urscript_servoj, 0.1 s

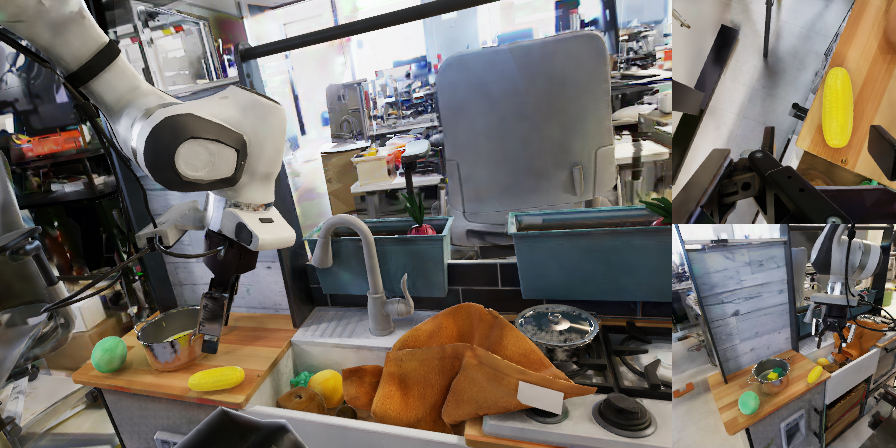R joints 7 47 -9 -102 39 131 35, 587 57 115, -17 38 -91, 91 42 1, 71. Camera 171 -366 420, 86 41 -30, 37 -91 -18
servoj([0.1230, 0.8230, -0.1624, -1.7722, 0.6721, 2.2825, 0.6165])
rq_move(52)

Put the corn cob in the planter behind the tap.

servoj([0.1110, 1.0272, -0.1386, -1.5570, 0.6972, 2.2729, 0.6658])
rq_move(53)
